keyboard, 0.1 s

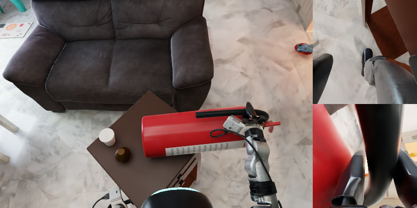R 268 639 407, 11 13 99, 21 -97 10, 25. L -238 1021 175, -10 89 45, 95 -5 29, 89. Camera 1579, -7 82 57, 100 8 0

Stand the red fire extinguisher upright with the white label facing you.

R> d12 w1 x25
